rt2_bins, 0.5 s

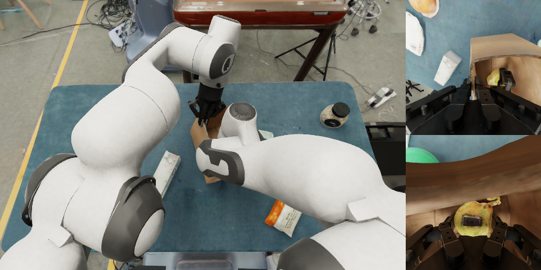R 498 -80 43, -6 8 -100, -99 -15 5, 63. L 582 -1 182, -42 19 -89, 18 -94 -28, 6. Camera 230 -15 859, 41 2 -91, 2 -100 -1

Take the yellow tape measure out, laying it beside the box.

0 133 120 183 131 129 128 186 128 128 128 128 128 128 254
